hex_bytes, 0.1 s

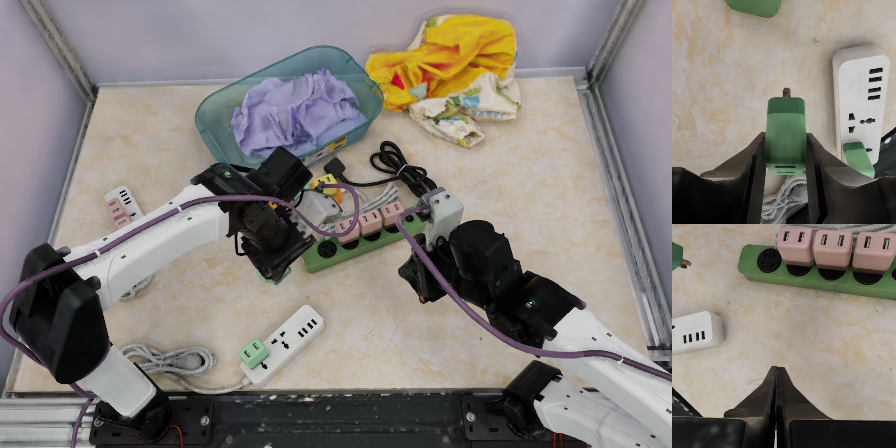R 73 796 372, -59 52 62, 80 26 55, 0. L -141 832 397, 20 97 13, 56 -1 -83, 26. Camera 951, -4 87 50, 100 5 0

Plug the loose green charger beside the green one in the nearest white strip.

800800800800800800FFF7C58AD7CA7FE7237C1FFF
